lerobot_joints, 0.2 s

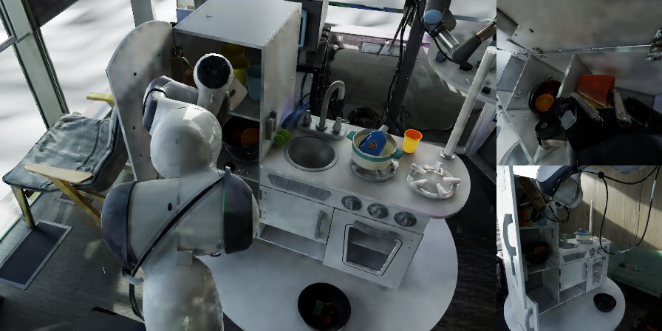R joints 31 5 -8 -111 20 169 65, 699 284 206, 69 40 -61, 53 30 80, 64. Camera -215 -183 853, 68 26 -69, 36 -93 0
{"j1.pos": 30.9, "j2.pos": 4.7, "j3.pos": -8.1, "j4.pos": -111.3, "j5.pos": 20.0, "j6.pos": 169.4, "j7.pos": 65.4, "grip.pos": 73}

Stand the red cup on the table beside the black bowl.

{"j1.pos": 31.0, "j2.pos": 2.6, "j3.pos": -8.1, "j4.pos": -114.2, "j5.pos": 20.2, "j6.pos": 170.8, "j7.pos": 64.7, "grip.pos": 39}
